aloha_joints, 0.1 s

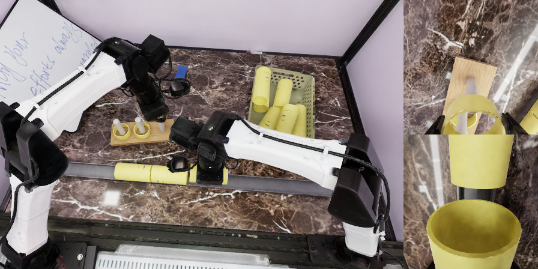R joints 65 124 104 -69 -1 -27, 204 -31 77, -2 2 -100, 100 -6 -2, 52. L joints -35 131 125 -76 6 32, 385 115 124, 5 -16 -99, -92 -39 2, 51. Camera 0 5 724, 45 -3 -89, -2 -100 2
[-0.612, 2.285, 2.189, -1.333, 0.096, 0.562, 0.55, 1.128, 2.170, 1.811, -1.206, -0.019, -0.464, 0.56]

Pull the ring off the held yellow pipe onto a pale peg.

[-0.612, 2.285, 2.189, -1.333, 0.096, 0.562, 0.12, 1.133, 2.185, 1.817, -1.219, 0.010, -0.459, 0.13]
